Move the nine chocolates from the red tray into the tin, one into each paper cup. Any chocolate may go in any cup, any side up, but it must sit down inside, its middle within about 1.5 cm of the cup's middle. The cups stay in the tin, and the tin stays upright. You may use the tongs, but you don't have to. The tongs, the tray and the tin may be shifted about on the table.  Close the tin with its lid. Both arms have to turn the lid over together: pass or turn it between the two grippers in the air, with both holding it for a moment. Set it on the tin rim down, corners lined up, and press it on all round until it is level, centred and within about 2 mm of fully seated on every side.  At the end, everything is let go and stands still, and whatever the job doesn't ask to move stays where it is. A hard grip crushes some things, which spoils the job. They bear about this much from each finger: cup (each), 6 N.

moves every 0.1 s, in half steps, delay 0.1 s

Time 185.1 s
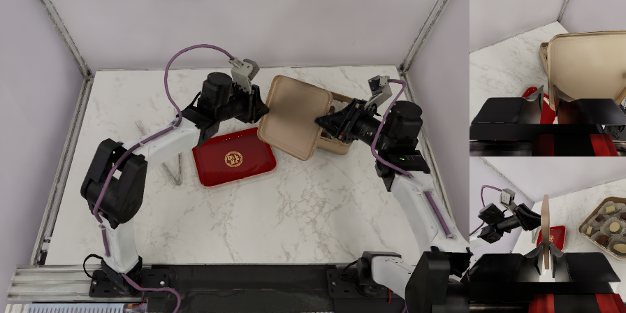C560 R549676377437518576566564539013 L518694400573535559568470433022

R500492504 L499506497
R500492504 L496506498
R501492503 L480496483
R501492503 L462486469
R499494502 L434480462497498501500
R499496502 L414470466498494499500
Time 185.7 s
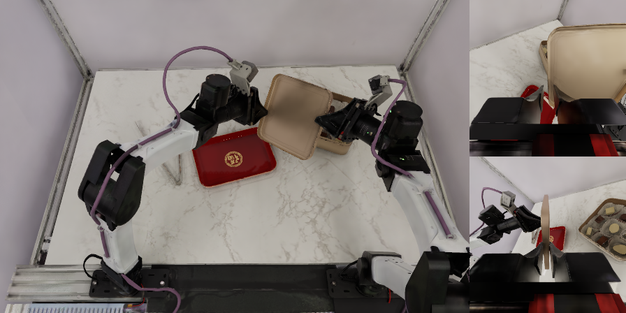C560 R550675377437517576566563541013 L514693397572536559569470434022

L429476480
R500500500500500496490 L436496501497492501500
R499500502502500492490 L446516518494492504500
R502498505503502481490 L446532522491492504500
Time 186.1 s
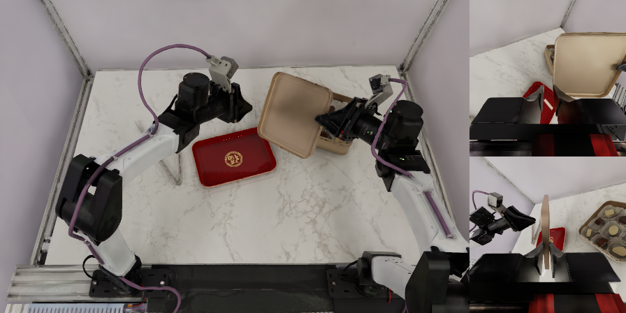C560 R550675378438516576567562542013 L504686397570532565572471437022

R501494507504502475490 L446532522491492504500
R502488510507504463490 L463530511491496504500
R503484513509506455490 L483530498491500504500
R505488516510508449490 L494530490491504504500
